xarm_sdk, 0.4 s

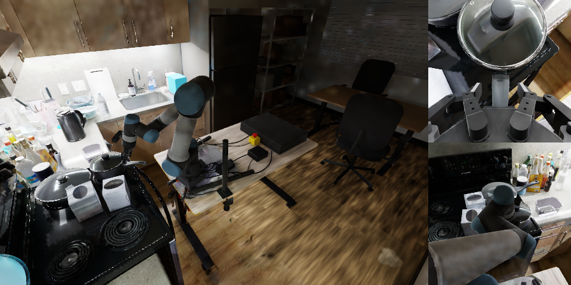R 280 -248 130, 22 -24 -94, -74 -67 -1, 62. Camera 568 789 885, -58 -58 -56, -71 71 0
arm.set_servo_cartesian([279.8, -248.2, 130.2, -179.7, -19.3, -48.2])
arm.set_gripper_position(620)

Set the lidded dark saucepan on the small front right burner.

finish()
